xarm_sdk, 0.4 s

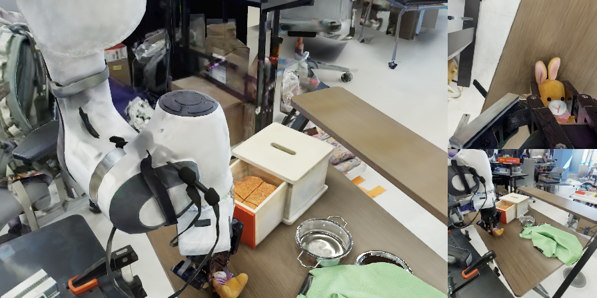R 460 60 20, 10 2 -99, 96 27 10, 27. Camera 217 -340 598, 45 69 -57, 84 -55 0
arm.set_servo_cartesian([460.3, 60.2, 19.9, 174.1, 0.2, 106.0])
arm.set_gripper_position(271)

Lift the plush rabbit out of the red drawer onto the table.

arm.set_servo_cartesian([460.2, 60.4, 19.8, 174.1, 0.2, 106.0])
arm.set_gripper_position(547)
